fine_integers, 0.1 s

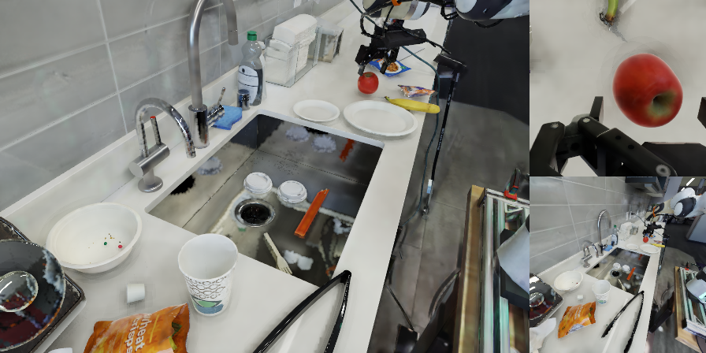R 490 -645 243, 8 -6 -99, 67 74 1, 89. Camera 272 604 695, 35 -71 -61, -88 -48 6
49044,-64538,24277,10948,28346,-451,8854

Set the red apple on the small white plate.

49351,-64887,22673,10880,28202,-643,8859
